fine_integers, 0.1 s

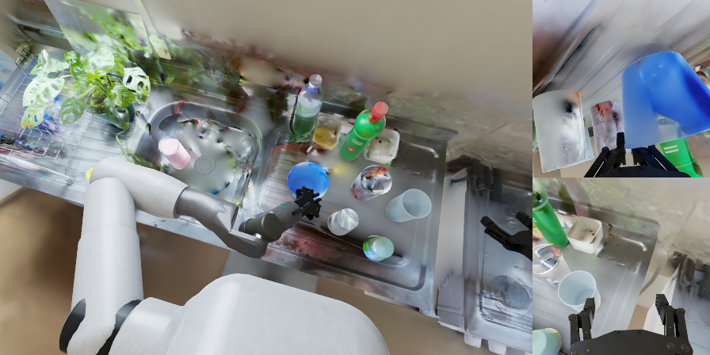R 365 -434 366, 76 32 -56, 39 -92 0, 72. L 345 -53 215, 58 -46 -67, 74 64 20, 7. Camera 141 38 923, 30 8 -95, 27 -96 0
36498,-43425,36644,-25749,-5195,-13619,7240,34533,-5299,21536,10552,20632,-2041,688

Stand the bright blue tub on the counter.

36498,-43425,36644,-25749,-5195,-13619,7240,34351,-5364,20802,10570,20676,-2078,0
